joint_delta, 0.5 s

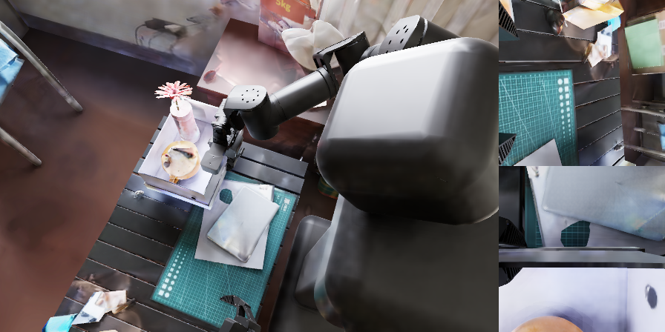R joints -20 -37 50 -98 34 42 70, 366 -192 82, 0 14 -99, 100 -2 0, 7. L joints 48 14 -3 -116 6 10 2, 255 223 107, 79 -12 -60, -15 -99 -1, 94. Camera 154 202 1102, 13 -37 -92, -94 -33 0

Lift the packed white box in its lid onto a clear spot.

R422557496659482422492493
